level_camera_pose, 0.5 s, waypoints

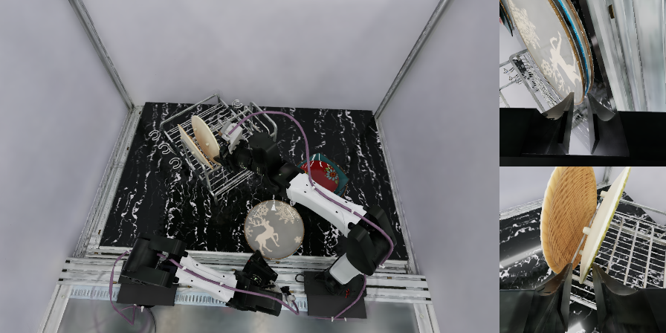R -89 709 465, -83 24 51, 51 -6 86, 22. L 34 938 210, 40 64 65, -37 76 -53, 15. Camera 994, 1 86 51, 100 -1 0
R478677366417524551551494586022 L509735303540564565463576447015

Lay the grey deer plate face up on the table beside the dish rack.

R477678365416524549550497587022 L512738306541564565464577447015
